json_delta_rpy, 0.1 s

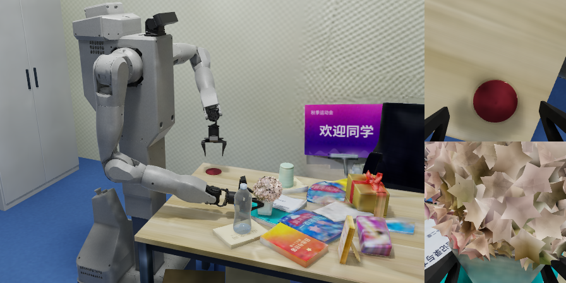R 608 -53 76, 93 34 -12, 35 -94 0, 75. L 265 289 123, 10 -26 -96, -94 -35 -1, 89. Camera 972 -1649 948, -33 88 -34, 94 35 0

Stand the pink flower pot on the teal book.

{"right": {"position": {"x": 0.2, "y": 0.0, "z": 1.2}, "rotation": {"roll": 0.0, "pitch": -0.4, "yaw": 0.0}, "grip": 0.78}, "left": {"grip": 1.00}}
